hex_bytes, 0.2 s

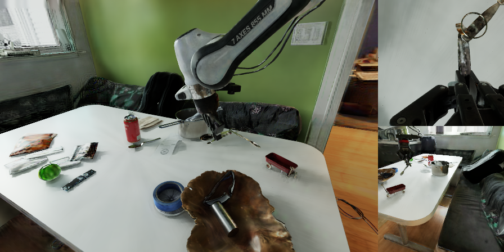R 93 316 572, 30 95 9, 35 -2 -94, 11. Camera 439, -1 43 90, 100 3 0

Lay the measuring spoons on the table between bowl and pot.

7AB73595E82F7F7777FFF
